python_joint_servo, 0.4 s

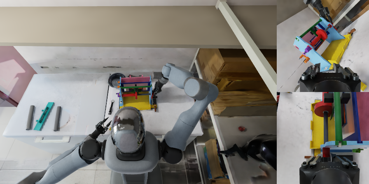R joints -95 -70 45 92 81 -3 -55, 490 -162 175, 1 26 -97, 100 5 2, 22. L joints 142 -33 -53 -128 18 -29 -24, 290 202 94, 81 -58 -7, -43 -52 -74, 38. Camera -174 -43 1177, 56 1 -83, 1 -100 -1
right.servo_j([-1.650, -1.213, 0.786, 1.599, 1.414, -0.051, -0.953])
right.gripper.move(0.022)
left.servo_j([2.471, -0.584, -0.917, -2.236, 0.316, -0.502, -0.424])
left.gripper.move(0.038)

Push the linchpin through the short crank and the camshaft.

right.gripper.move(0.000)
left.servo_j([2.589, -0.595, -0.871, -2.266, 0.125, -0.549, -0.417])
left.gripper.move(0.037)
